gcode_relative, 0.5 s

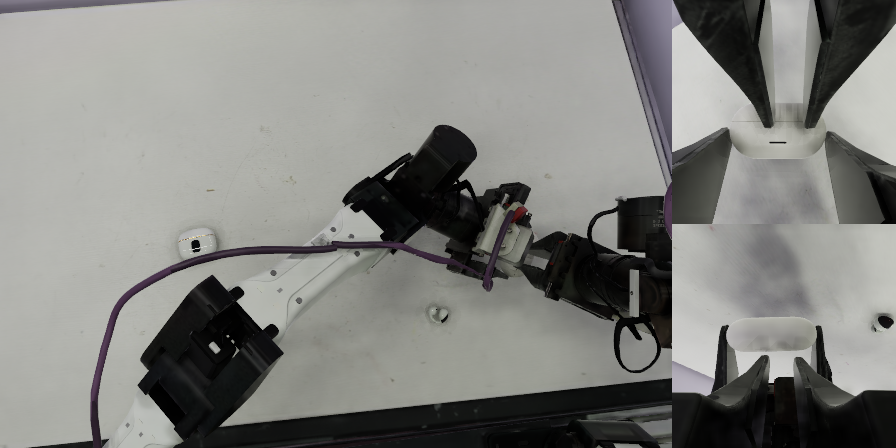R 249 -281 100, 28 11 -95, -85 49 -19, 17. L 268 -270 79, -45 -85 -28, -84 51 -20, 68. Camera 135 -11 771, 27 -3 -96, -11 -99 0

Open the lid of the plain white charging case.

T1 G91 G1 X1.5 Y-1.7 Z-8.1 A0.1 B0.0 C0.0 S16.2
T2 G91 G1 X1.3 Y0.3 Z0.7 A0.3 B-0.1 C0.5 S27.5
